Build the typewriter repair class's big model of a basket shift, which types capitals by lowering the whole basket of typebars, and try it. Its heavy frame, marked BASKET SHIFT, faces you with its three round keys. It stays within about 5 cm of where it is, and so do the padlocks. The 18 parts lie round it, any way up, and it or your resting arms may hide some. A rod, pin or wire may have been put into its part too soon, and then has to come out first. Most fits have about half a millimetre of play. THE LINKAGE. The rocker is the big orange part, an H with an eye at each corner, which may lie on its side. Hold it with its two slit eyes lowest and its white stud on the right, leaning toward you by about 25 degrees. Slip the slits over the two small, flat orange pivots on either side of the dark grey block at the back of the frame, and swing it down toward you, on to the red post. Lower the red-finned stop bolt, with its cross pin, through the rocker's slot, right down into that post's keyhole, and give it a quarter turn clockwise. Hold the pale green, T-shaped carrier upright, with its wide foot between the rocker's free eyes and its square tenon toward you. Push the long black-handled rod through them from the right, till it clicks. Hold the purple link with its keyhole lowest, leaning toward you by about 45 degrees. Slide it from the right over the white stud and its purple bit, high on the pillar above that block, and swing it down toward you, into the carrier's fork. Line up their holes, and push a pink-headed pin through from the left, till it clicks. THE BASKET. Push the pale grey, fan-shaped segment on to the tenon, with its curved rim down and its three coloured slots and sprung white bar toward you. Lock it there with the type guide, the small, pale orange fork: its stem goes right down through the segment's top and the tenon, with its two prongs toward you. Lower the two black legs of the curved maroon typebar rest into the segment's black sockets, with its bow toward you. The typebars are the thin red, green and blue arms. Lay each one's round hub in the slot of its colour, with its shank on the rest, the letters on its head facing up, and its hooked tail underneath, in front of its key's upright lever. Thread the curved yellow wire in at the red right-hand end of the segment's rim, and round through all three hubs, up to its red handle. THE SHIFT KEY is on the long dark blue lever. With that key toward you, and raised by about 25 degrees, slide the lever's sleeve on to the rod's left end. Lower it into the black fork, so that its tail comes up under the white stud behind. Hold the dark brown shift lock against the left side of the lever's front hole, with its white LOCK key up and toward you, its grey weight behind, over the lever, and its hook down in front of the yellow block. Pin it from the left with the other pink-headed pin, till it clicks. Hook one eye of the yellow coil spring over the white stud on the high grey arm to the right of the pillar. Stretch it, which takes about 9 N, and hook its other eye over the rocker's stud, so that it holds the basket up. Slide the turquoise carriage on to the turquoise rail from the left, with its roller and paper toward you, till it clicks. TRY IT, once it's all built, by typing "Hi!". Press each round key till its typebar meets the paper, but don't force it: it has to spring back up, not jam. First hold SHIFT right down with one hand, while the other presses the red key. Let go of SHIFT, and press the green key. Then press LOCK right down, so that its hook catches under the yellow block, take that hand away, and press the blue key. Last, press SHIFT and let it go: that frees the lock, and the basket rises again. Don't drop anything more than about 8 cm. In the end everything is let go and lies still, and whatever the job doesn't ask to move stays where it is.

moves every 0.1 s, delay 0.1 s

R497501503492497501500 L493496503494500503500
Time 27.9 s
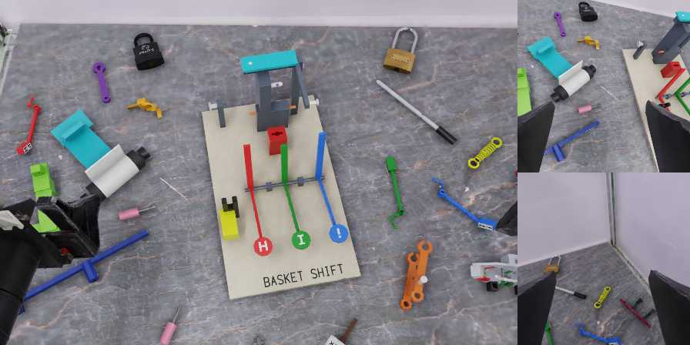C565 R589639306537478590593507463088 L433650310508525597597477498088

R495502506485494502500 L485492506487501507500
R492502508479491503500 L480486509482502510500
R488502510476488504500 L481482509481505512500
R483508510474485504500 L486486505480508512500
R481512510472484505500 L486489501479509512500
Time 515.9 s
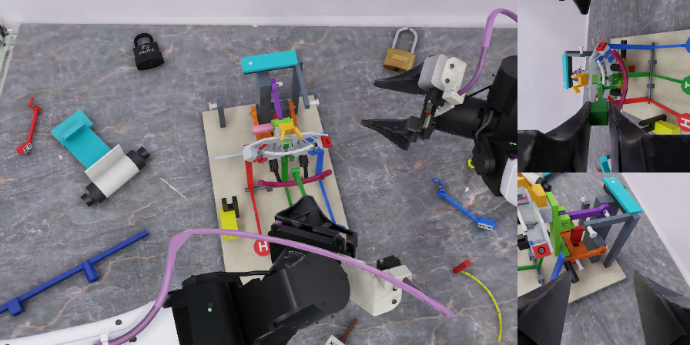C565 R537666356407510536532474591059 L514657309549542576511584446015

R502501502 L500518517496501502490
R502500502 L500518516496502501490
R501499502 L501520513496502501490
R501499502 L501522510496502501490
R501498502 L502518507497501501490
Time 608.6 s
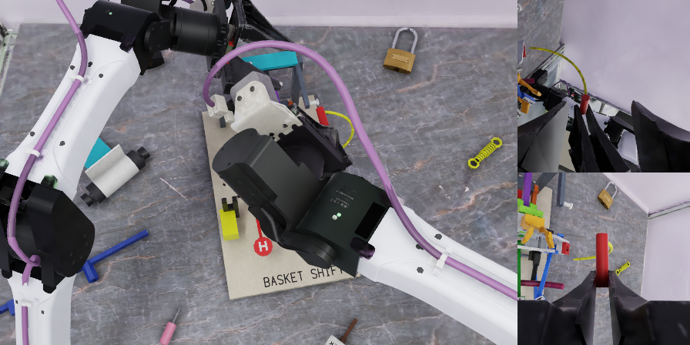C565 R517648333516538591572432516011 L505643357594533505530409529060

R494490504507503505490
R492492502507502504490
R493490502507502504490
R494489501507502505490
R496489502506502504490
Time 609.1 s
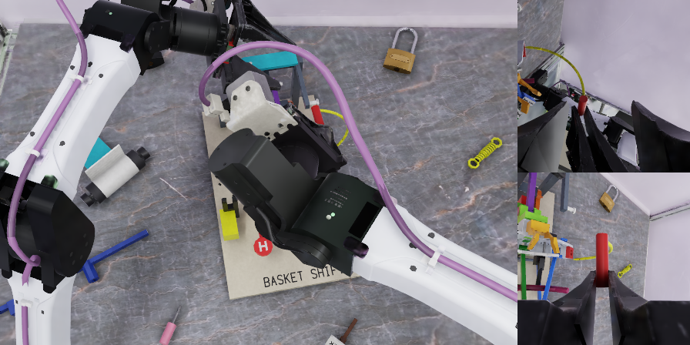C565 R516648334516538591572432515011 L505643357594533505530409529060

R497489502506502504490
R497489502506502504490
R497490502506502504490
R498491501506502504490
R498493500504502503490
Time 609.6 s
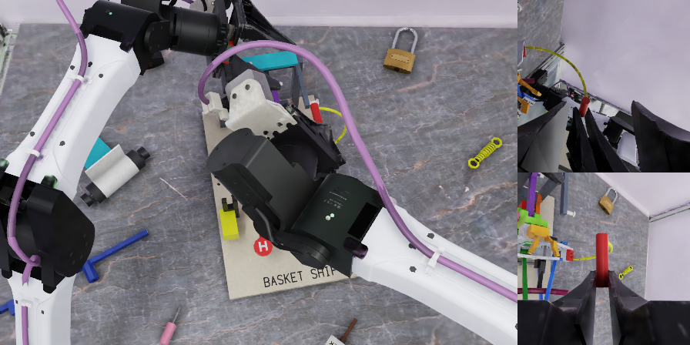C565 R515647334516535592574434512011 L505643357594533505530409529060

R500496500502501501490
R501498499
hold
hold
hold
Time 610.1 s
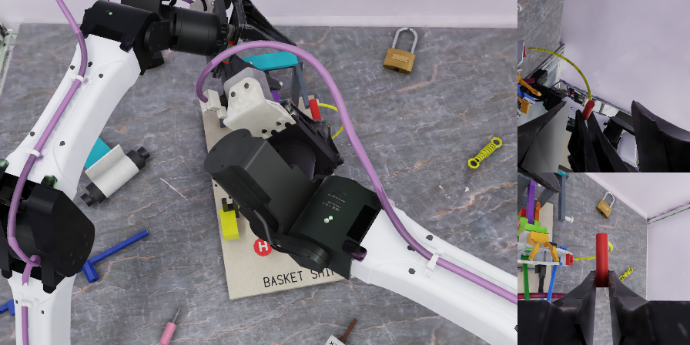C565 R515646334517533593574434510011 L505643357594533505530409529060

hold
R503500500500500502490
R504500501500501504490
R505500500500501505490
R506500500500501507490
R506501500499501508490
R506501499499500509490
R507503500498499510490
R507504500498499510490
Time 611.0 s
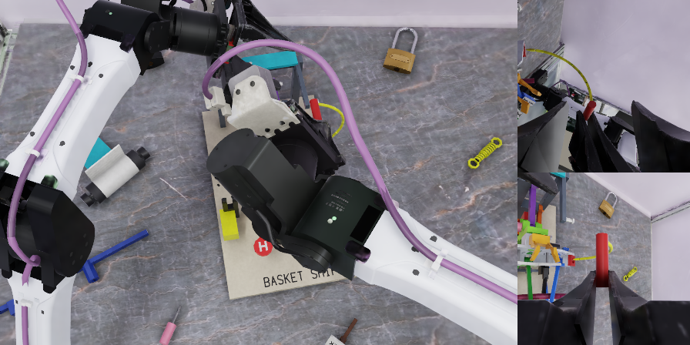C565 R516645334516533593578438509011 L505643357594533505530409529060

R507505501498499511490
R506505502498498513490
R506507502497498514490
R506507502497497515490
R505507502497497516490
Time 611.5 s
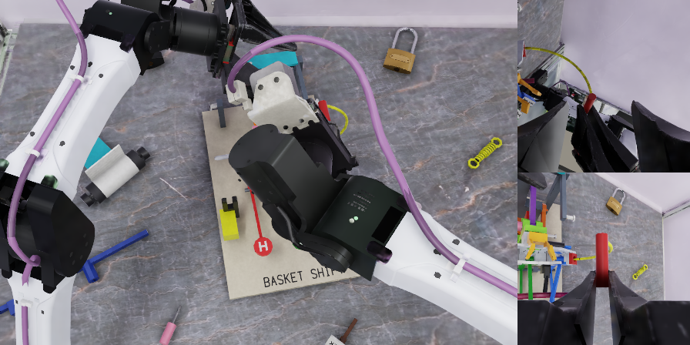C565 R519646334513536592584447509011 L505643357594533505530409529060

R504509502497497517490
R504510502496497517490
R503510502496497517490
R503511502496496517490
R503511502496496517490
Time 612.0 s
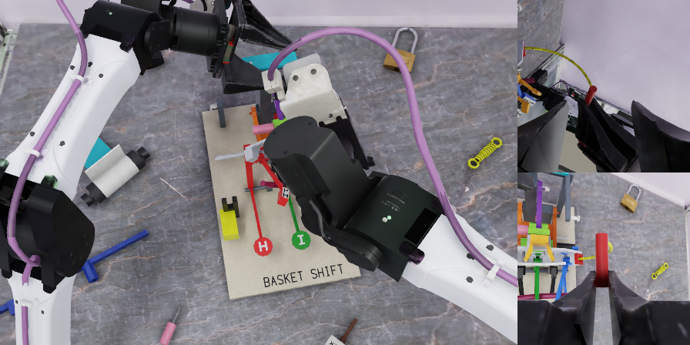C565 R522648335506540592592462511011 L505643357594533505530409529060

R503512502496496518490
R503512502496496518490
R502513502496496518490
R501513502496496519490
R501514502496496519490
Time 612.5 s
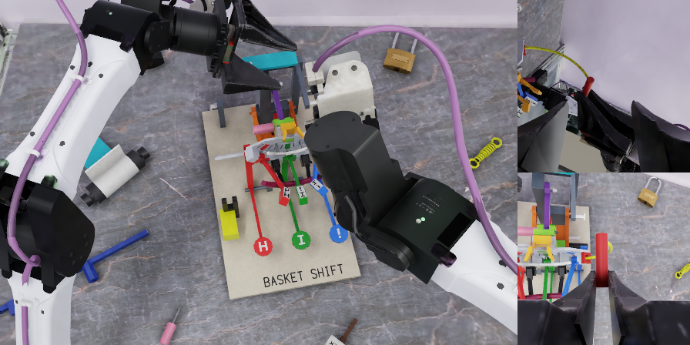C565 R525651336497543590597480513011 L505643357594533505530409529060

R500514501496496519490
R498512501496496515490
R496513501496496515490
R495515502496496516490
R496515502496497515490
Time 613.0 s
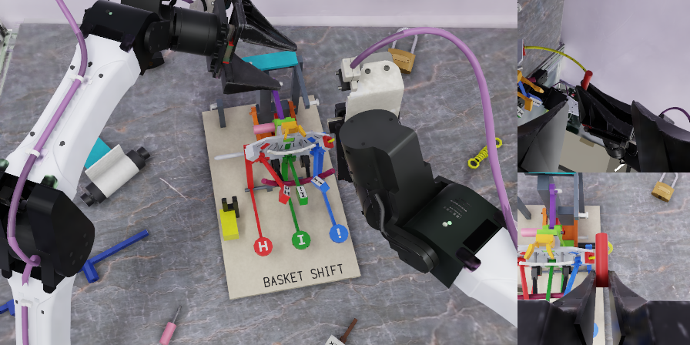C565 R527652336490543590599494514011 L505643357594533505530409529060

R496517502495497516490
R497520502494497516490
R498521502494497514490
R497521501494497511490
R497521500494498506490
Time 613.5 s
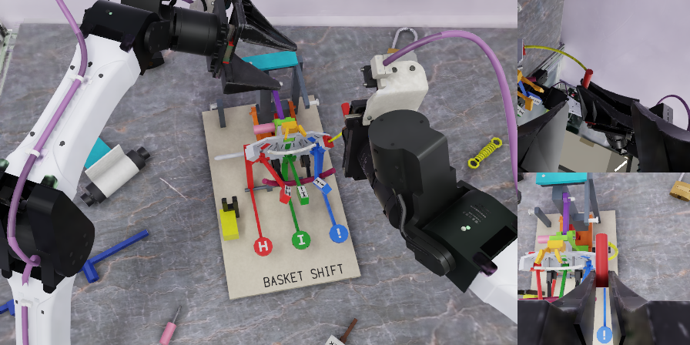C565 R527652337482540590598509516011 L505643357594533505530409529060

R497522499493498504490
R498522499493498502490
R498522499494498502490
R498522498494498501490
R498522497494498500490
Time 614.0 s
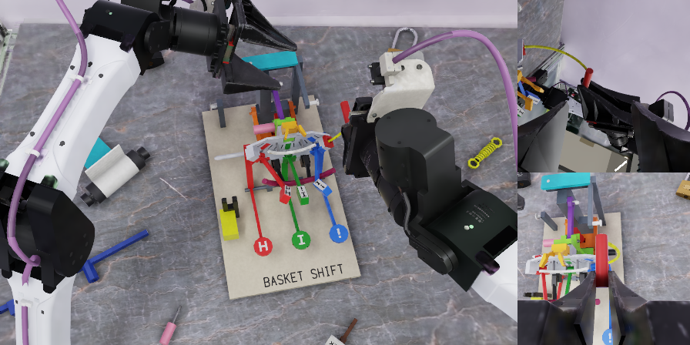C565 R527652337480539590598512516011 L505643357594533505530409529060

R499522497493498499490
R499522497493498499490
R498506499499499500490
R497490500505500502490
R496491499505500501490
R494492498505500500490
R494495498505500499490
R493497498505500498490
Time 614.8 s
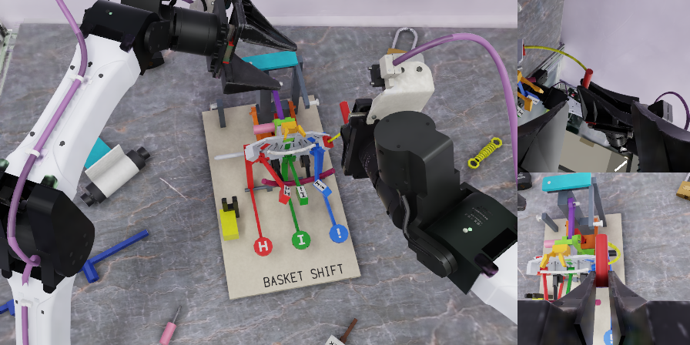C565 R527652337481538591598512515011 L505643357594533505530409529060

R494497499505499498490
R493498498504498498490
R493499498504498497490
R493502497503498497490
R493504497501497498490
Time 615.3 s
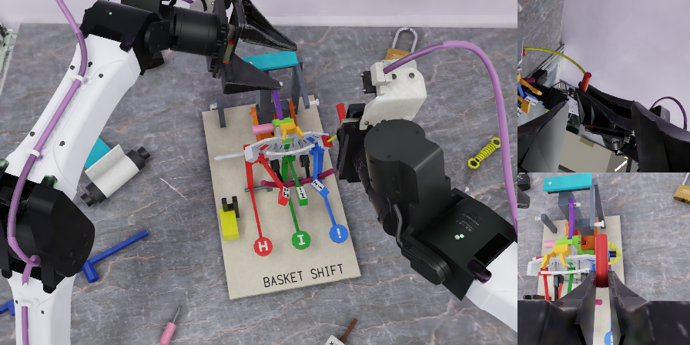C565 R525652336483536592598509515011 L505643357594533505530409529060

R494504498501497499490
R495504499
R495504499
R495504499
R495504499
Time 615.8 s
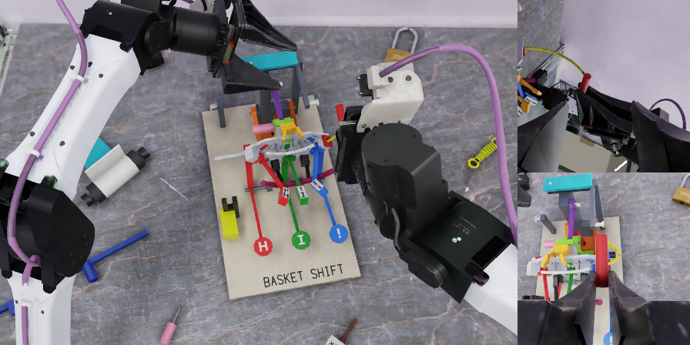C565 R525652336483535592599508515011 L505643357594533505530409529060

R495504499
R495504499
R496503499
R496503499
R497503499
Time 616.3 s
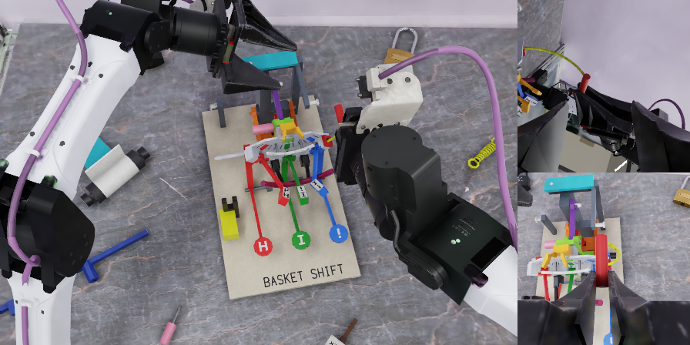C565 R525652336482534592598508516011 L505643357594533505530409529060

R497502499
R498502499
hold
hold
hold
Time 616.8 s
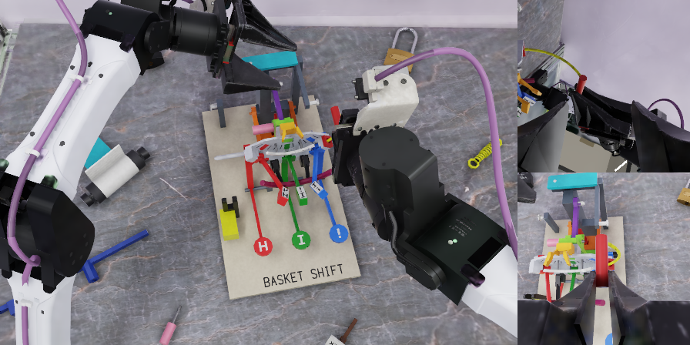C565 R524653336481535592598508517011 L505643357594533505530409529060

R500499499500501498490
R499498499500501497490
R499497498500501496490
R498497498500500495490
R498497498500500494490
R498497498500500494490
R498497498500501494490
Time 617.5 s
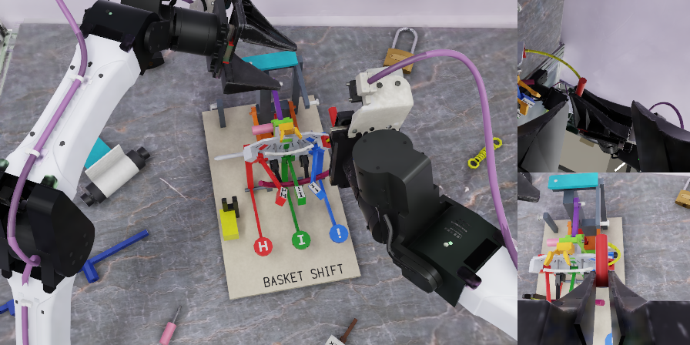C565 R523652335482534592598505517011 L505643357594533505530409529060

R499498499499501494490
R501499499499500497490
R504500500498500500490
R505502500498500502490
R506503501498500504490
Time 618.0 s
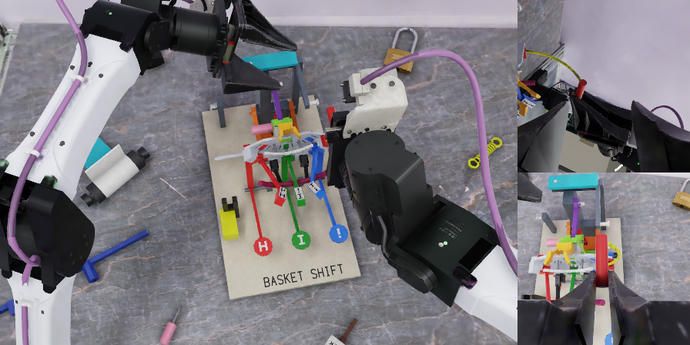C565 R522652335483534593599504516011 L505643357594533505530409529060

R505504500497499507490
R506505500497498509490
R506506499497498511490
R505506498497498512490
R504506499497498513490
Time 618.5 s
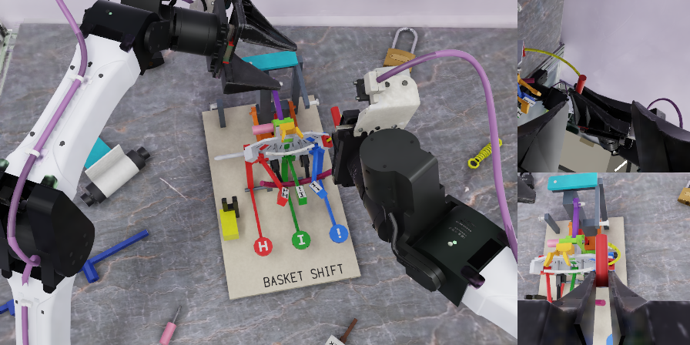C565 R524653336480534592598512517011 L505643357594533505530409529060

R504507499497498513490
R504507499496498513490
R504507499496499513490
R504507499496499513490
R504508499497499514490
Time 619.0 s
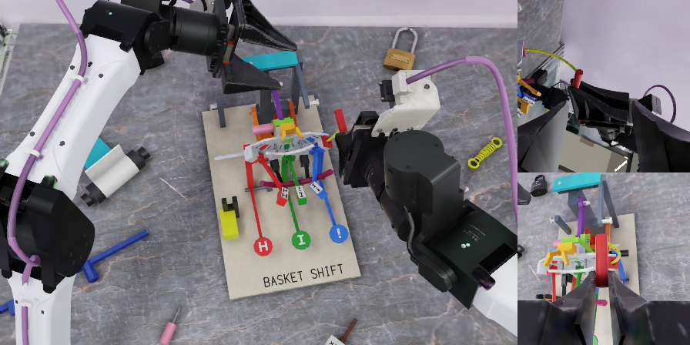C565 R526656336474533591595525518011 L505643357594533505530409529060

R502506498497499511490
R501504498498499507490
R500502498498499504490
R500501498498499503490
R500501498498499503490
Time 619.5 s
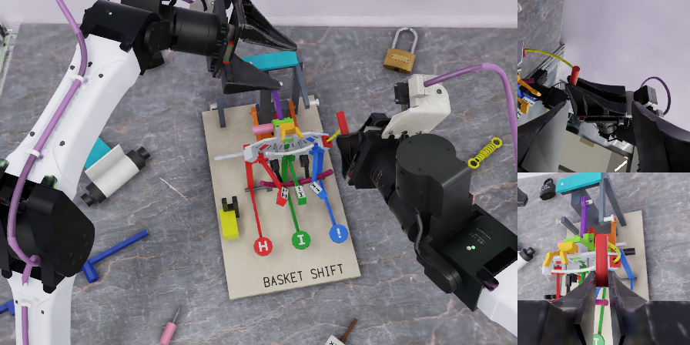C565 R526657336472532590593532518011 L505643357594533505530409529060

R500501498498499502490
hold
R500500498
hold
hold
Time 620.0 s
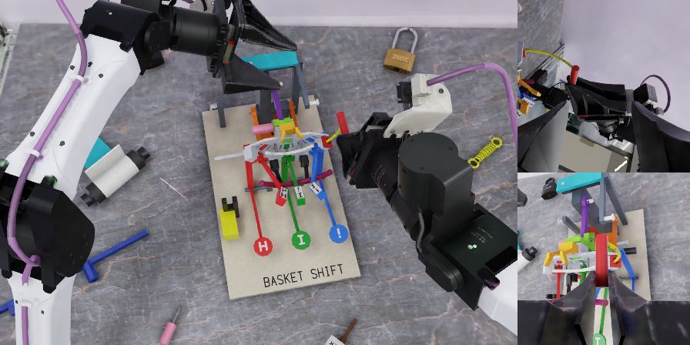C565 R527657336471532590592534518011 L505643357594533505530409529060

hold
hold
hold
hold
hold
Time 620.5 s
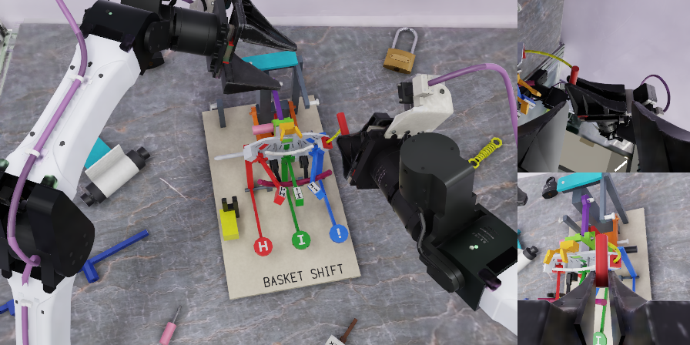C565 R527657336470533590592535518011 L505643357594533505530409529060

hold
R501502500500500503490
R502504500499499506490
R502506501499499509490
R501508501498499511490
R500509500498498512490
R499509500498498512490
R499509500499498512490
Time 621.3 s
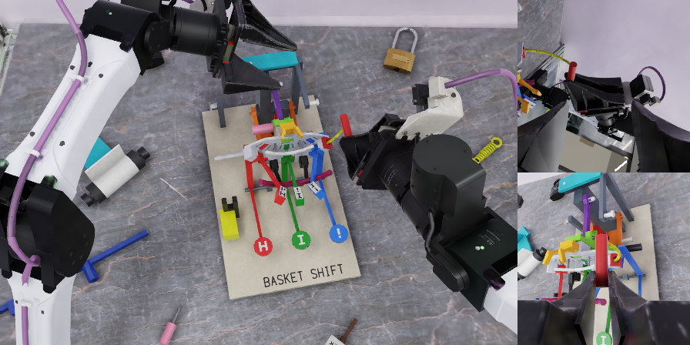C565 R528660336466531589587546517011 L505643357594533505530409529060

R498509500499498512490
R498510500499498513490
R498510501498498514490
R498511501498498515490
R497511501498498515490
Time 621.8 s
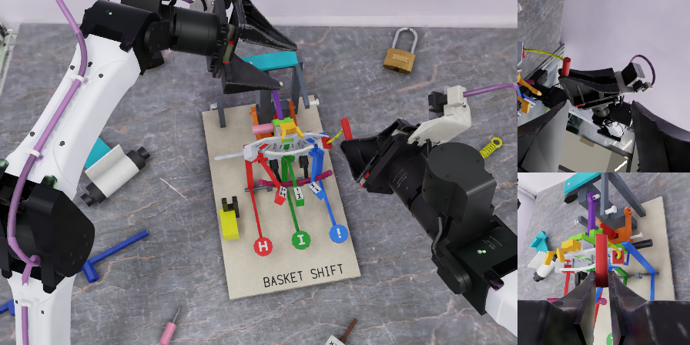C565 R529663336461528588579559516011 L505643357594533505530409529060

R496512501498498516490
R495513501498497516490
R495513501498497516490
R495512501498497516490
R495511501498497516490
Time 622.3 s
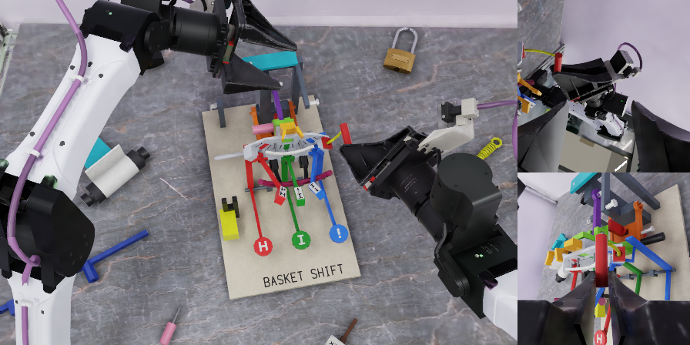C565 R529667337456523587566574515011 L505643357594533505530409529060

R495511501498497515490
R495510500499498514490
R495509500499498513490
R495509500499498512490
R496509500499498512490
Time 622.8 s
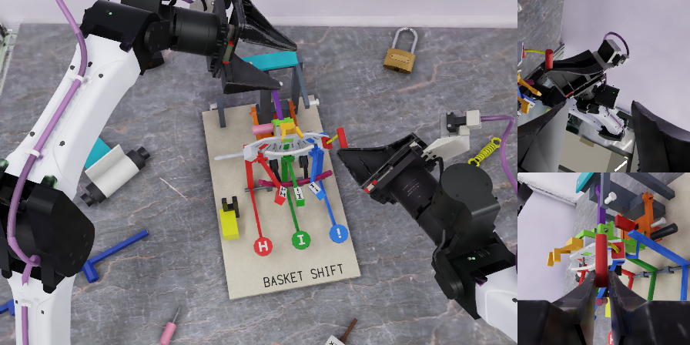C565 R528671337452518586552584512011 L505643357594533505530409529060

R495509500499498512490
R495508500500498512490
R495508500500498511490
R496508499500498511490
R496507499500499510490
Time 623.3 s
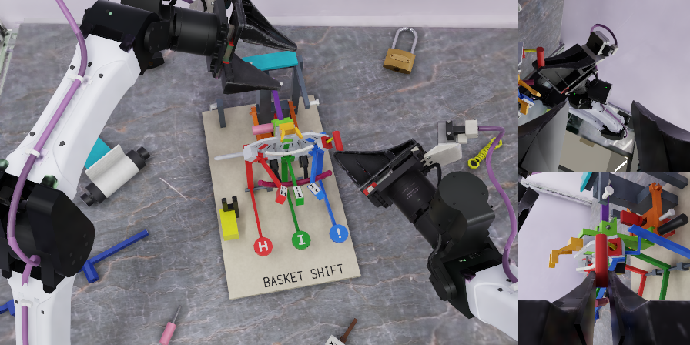C565 R527674337448513585539591510011 L505643357594533505530409529060

R497506499500499510490
R497506499501499509490
R497506500501499509490
R496505499501499508490
R496505498501499507490
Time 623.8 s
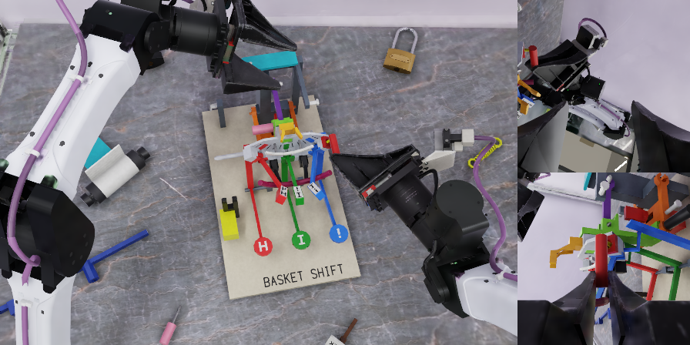C565 R525676337446508584528596509011 L505643357594533505530409529060

R496504498501499507490
R496504498501499507490
R497503498502499505490
R498502498502500502490
R498501498
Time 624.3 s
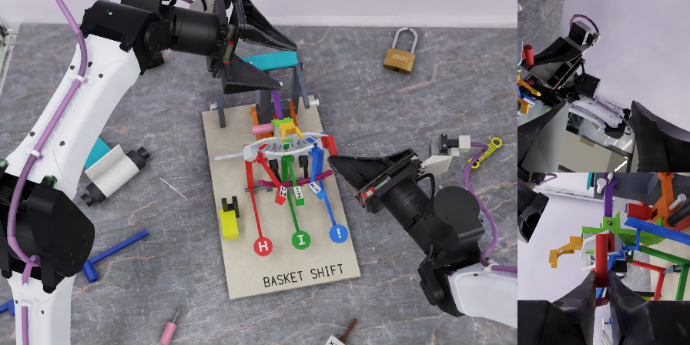C565 R525677337446505584521597508011 L505643357594533505530409529060

R498501498
R498501498
R498501498
R498501498
R498501499
R498501499
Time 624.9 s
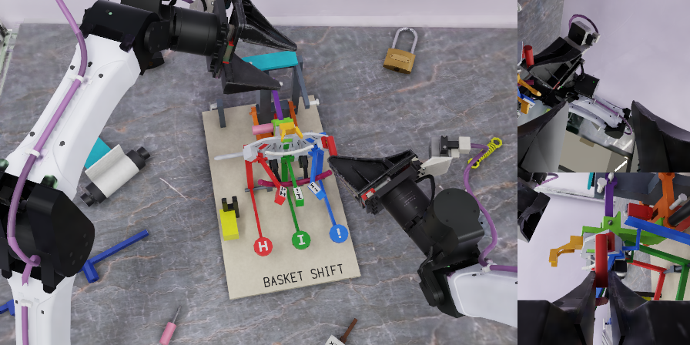C565 R525677337446504584521597509011 L505643357594533505530409529060

R498501499
R498501499
hold
hold
hold
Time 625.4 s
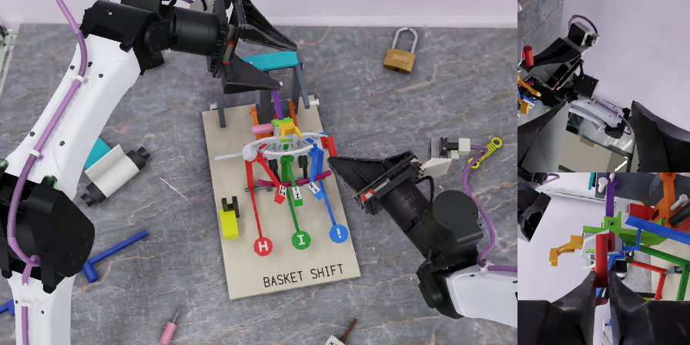C565 R525677337446503584521597510011 L505643357594533505530409529060

hold
R504497504501502501490
R509492508503505501490
R506493506502503501490
R504494504502502501490
R503496503501501501516
R502497502501501500516
R501498501500500500514
R502498502
R504498503
R504497503501502500500
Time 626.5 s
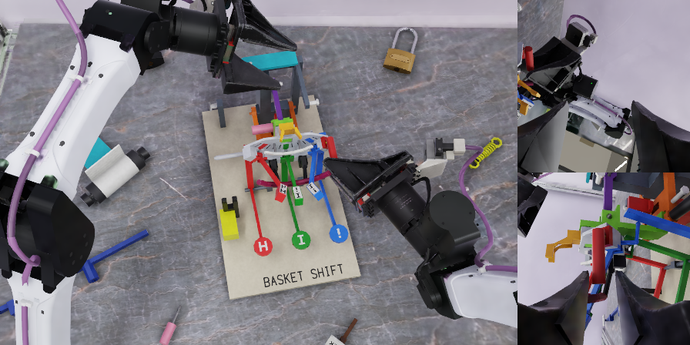C565 R523678336444505583521597509025 L505643357594533505530409529060

R505497504
R505497504
R505497504
R505496504
R505497504
R505497504
R505497504
R505497504
R504497503
R503497503
R502497502
R502497502
R502497502
R502497502
R502497502
R502497502
R501497501
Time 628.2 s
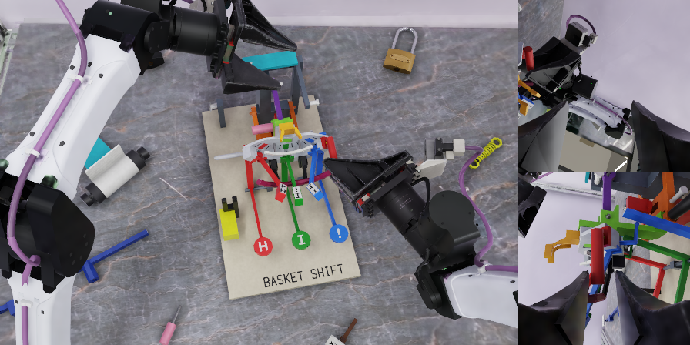C565 R523679336444505583521597508025 L505643357594533505530409529060

R500497501
R500497501
R500497500
R500497500
R500497500
R500497500
R500498500
R500498501
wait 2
R503497497 L495504487501502502487
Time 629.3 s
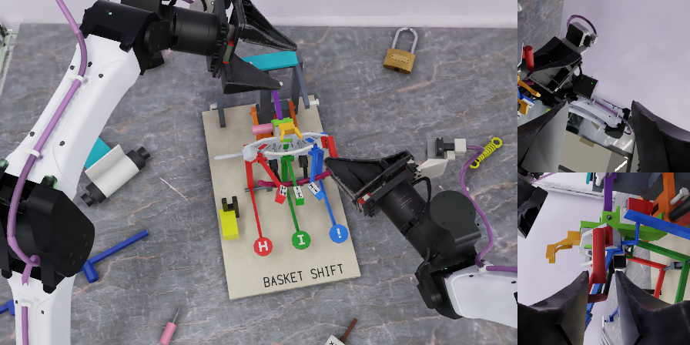C565 R524678336445504583521597509025 L505643357594533505530409529060

R506494494 L489508473501505504487
R508493491 L485510462502507506491
R511496484 L481509457504509507492
R513502477497499498500 L478511456506510508493
R513504474496498497500 L477517458505510509494
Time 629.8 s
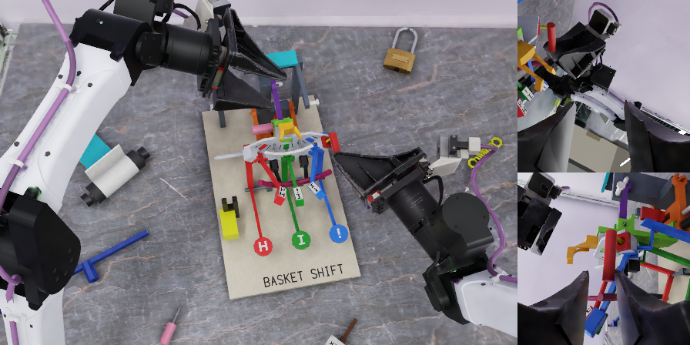C565 R528672334447500585520597513025 L500645345592538499538411525041

R512506474498498492516 L475522459504511510500
R511511476499497487516 L474526459503512511500
R510518478499497483511 L473526460503512512500
R508523478498497481500 L472527458503512512500
R505525478497498480500 L470526457503513513500
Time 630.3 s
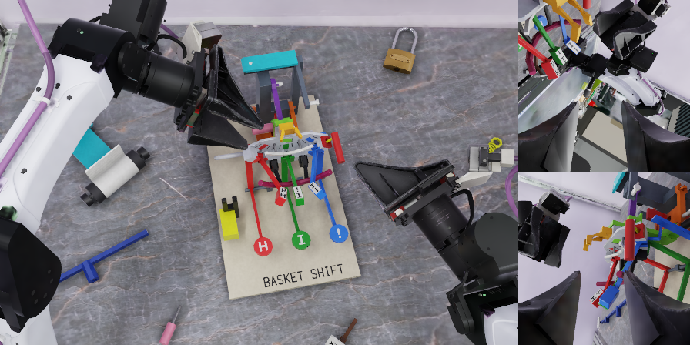C565 R534666327448498586531593521041 L492651331587548489549414515040

R503526477497498480500 L470525458503513512500
R502526478497498479500 L469525459503514513500
R503529479497499479500 L467527459503515513500
R503530481496500479500 L467527460503515514500
R501529481497500479500 L466527461503515514500
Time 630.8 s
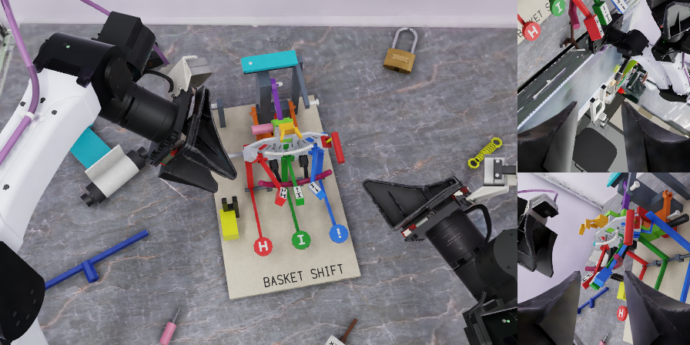C565 R536664320449501586550582529041 L482658317578560480561421501040

R500528481497500478500 L465526461503516515500
R500527483497501479500 L466524464502515514500
R500525483498501478500 L464525465502515514500
R500522483499502478500 L462526465501516515500
R500518486499502480500 L465524469501515514500
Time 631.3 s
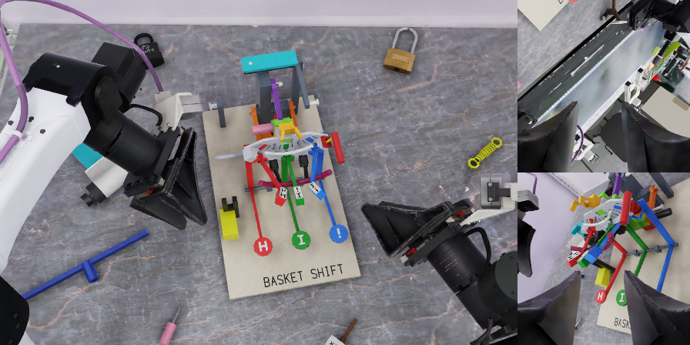C565 R536665312449506586566567534041 L472666305564572473571431486040

R499515486500503479500 L463524470501516515500
R499512486502504477500 L461526471501517516500
R499510488502503480500 L465523474500515514500
R499508487503504479500 L462523475500516515500
R500508488503506477500 L460524477501517516500
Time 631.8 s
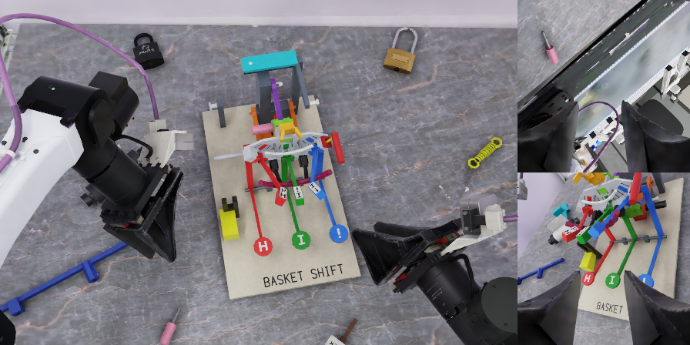C565 R533666305450511586578549539041 L461674297548582468576443470040

R500508490503506480500 L465520480500515514500
R498506488504506479500 L462522481500516515500
R500506489506508477500 L459524483501517517500
R502505493504508481500 L465521485500514514500
R496504490505507478500 L462522489501516515500
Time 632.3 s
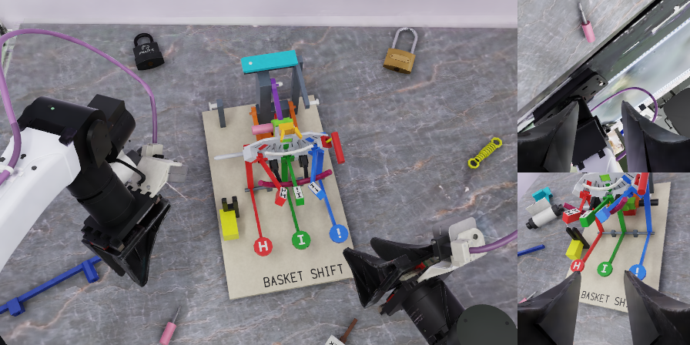C565 R528665297451514586585528544041 L450681291529589465578457454040

R497505491506509476500 L459523493503518516500
R497505493505507480500 L465519494501515514500
R492504489507506479500 L462521496501516515500
R494502490509508478500 L459522500502517516500
R494500491507507482500 L465519498500514514500
